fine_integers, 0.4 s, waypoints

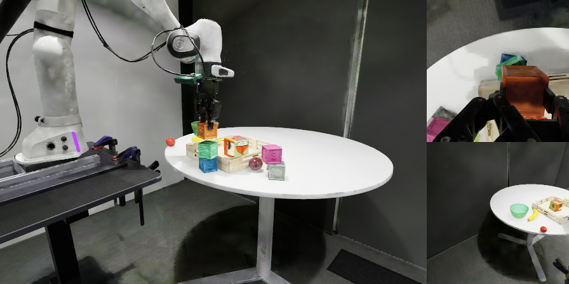R 362 -358 169, -4 0 -100, 22 97 -1, 48. Camera -281 -1018 355, 69 67 -26, 70 -72 0
36200,-35823,16920,-3486,-30816,30,4811

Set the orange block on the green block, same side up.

36254,-36021,15341,-3479,-30822,99,790
